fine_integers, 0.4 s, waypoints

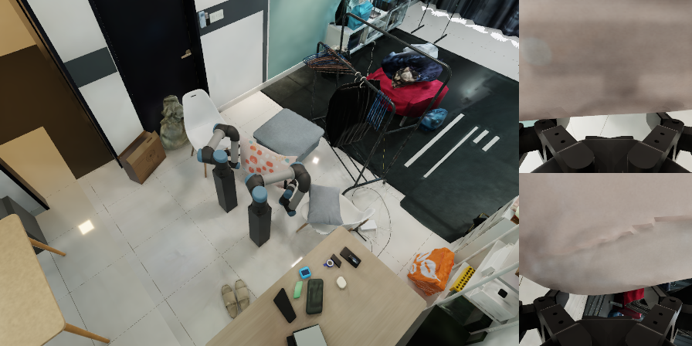R 584 -127 346, 85 42 -31, 22 25 94, 82. L 445 558 277, 90 -4 -43, -41 -36 -83, 85. Camera -817 -1176 2728, 39 45 -80, 75 -66 0
58404,-12728,34565,9997,18597,12436,8228,44469,55800,27741,-18501,12958,-12000,8469

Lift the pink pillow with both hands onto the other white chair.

57821,-13642,35840,10830,19193,12053,8239,45397,54625,30258,-19082,13891,-11419,8456
